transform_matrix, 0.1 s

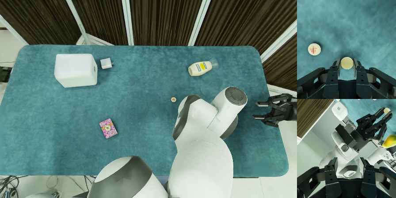R 455 -407 205, -8 100 0, -70 -6 -71, 44. L 436 -255 33, -1 -3 -100, -65 -76 3, 24. Camera 204 10 854, 37 3 -93, 9 -100 1
right matrix: 0.706 -0.704 -0.077 0.455 0.053 -0.057 0.997 -0.407 -0.707 -0.708 -0.003 0.205; gripper: 0.044
left matrix: 0.763 -0.646 -0.009 0.436 -0.646 -0.763 -0.034 -0.255 0.016 0.032 -0.999 0.033; gripper: 0.024

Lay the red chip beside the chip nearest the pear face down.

right matrix: 0.704 -0.705 -0.084 0.454 0.058 -0.061 0.996 -0.413 -0.708 -0.707 -0.002 0.206
left matrix: 0.763 -0.647 -0.003 0.440 -0.647 -0.763 0.001 -0.255 -0.003 0.001 -1.000 0.031; gripper: 0.000
